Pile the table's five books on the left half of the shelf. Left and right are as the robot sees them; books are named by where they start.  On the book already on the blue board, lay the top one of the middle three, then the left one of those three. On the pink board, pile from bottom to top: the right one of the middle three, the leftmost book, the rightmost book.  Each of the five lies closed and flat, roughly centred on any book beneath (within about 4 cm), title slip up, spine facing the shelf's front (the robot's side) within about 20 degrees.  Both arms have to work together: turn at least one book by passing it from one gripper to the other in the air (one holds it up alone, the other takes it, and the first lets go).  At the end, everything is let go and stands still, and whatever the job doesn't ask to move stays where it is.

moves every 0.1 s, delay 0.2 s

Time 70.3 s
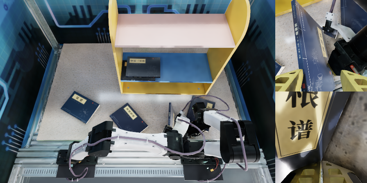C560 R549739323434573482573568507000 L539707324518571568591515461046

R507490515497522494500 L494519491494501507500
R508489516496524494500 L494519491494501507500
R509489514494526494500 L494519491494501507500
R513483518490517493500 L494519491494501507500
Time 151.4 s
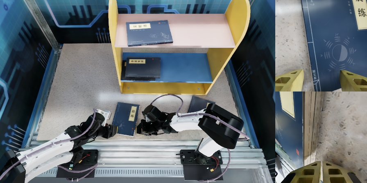C560 R501739329434575495575566494000 L463737335548577542586468461044

R501507501 L510504496498502499500
R503507499 L514503495498502498500
R505508498499501497500 L517501494498503497500
R505508498499500497500 L517499494498503496500
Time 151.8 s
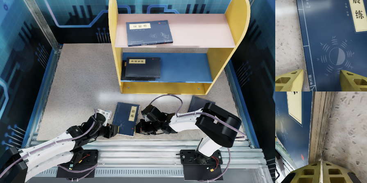C560 R499739330431573496573568495000 L465738336549576543585468460044

R505508498499500497500 L520497492496505494500
R505508498499500497500 L521495490495507492500
R505508498499500497500 L523494488495508491500
R505508498499500497500 L526492486495509490500
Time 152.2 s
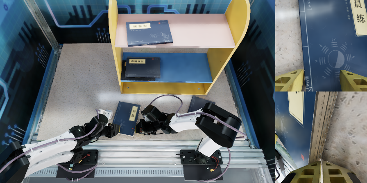C560 R499739330431573496573568495000 L466738338547575547587470461044

R505508498499500497500 L528490486495510489500
R505508498499500497500 L530489486494511488500
R505508498499500497500 L531488485494512488500
R505508498499500497500 L531488485494512488500
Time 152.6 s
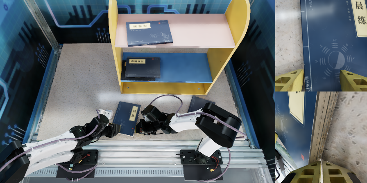C560 R499739330431573496573568495000 L466738338546575549588471462044

R505508498499500497500 L530488485494512488500
R505508498499500497500 L530488485494512488500
R505508498499500497500 L530488484494512488500
R505508498499500497500 L530488484494512488500
R505508498499500497500 L530488484494512488500
R505508498499500497500 L530488485494512487500
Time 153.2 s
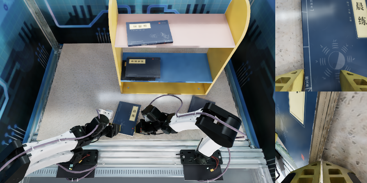C560 R499739330431573496573568495000 L466738338545574549588471462044

R505508498499500497500 L530488484494512488500
R505508498499500497500 L527481490494513488500
R505508498499500497500 L524474495495514488500
R505508498499500497500 L525469493495514490500
R505508498499500497500 L526467490496514492500
R505508498499500497500 L526465490498512496500
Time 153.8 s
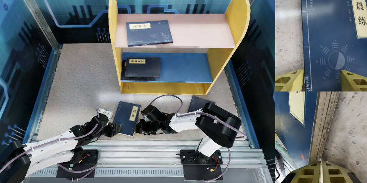C560 R499739330431573496573568495000 L466737338547575546587469463044

R505508498499500497500 L526464489499511497500
R505508498499500497500 L527463489500510499500
R505508498499500497500 L529462489500509499500
R505508498499500497500 L530462490500507499500
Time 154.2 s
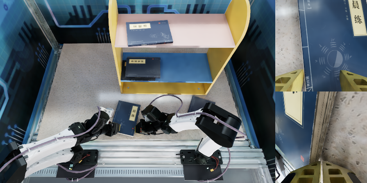C560 R499739330431573496573568495000 L466733337543579544588474461044

R505508498499500497500 L532463489499506499500
R505508498499500497500 L534465489499505500500
R505508498499500497500 L535467489499504500500
R505508498499500497500 L536469489499504500500
